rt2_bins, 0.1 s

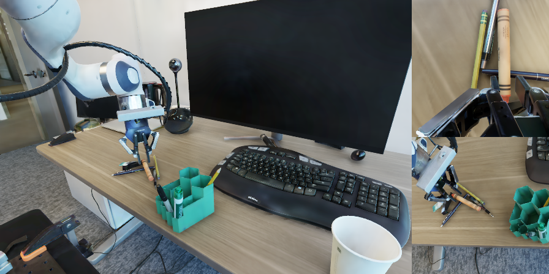R 629 272 33, -11 -23 -97, -92 40 1, 27. Camera 258 -332 388, 70 60 -38, 64 -77 -4

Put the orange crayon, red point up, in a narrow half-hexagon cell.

0 128 128 127 128 128 128 180
